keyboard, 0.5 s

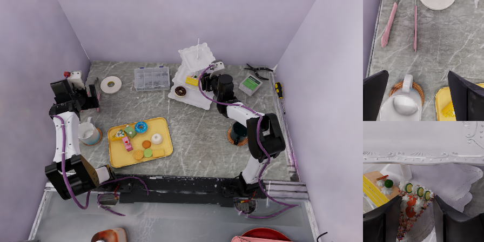R 130 795 659, -36 17 92, 93 -2 37, 43. L -417 779 504, -10 64 76, 99 0 13, 82. Camera 972, 1 89 46, 100 -1 0

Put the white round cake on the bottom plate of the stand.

R> d1 f1 w1 z16
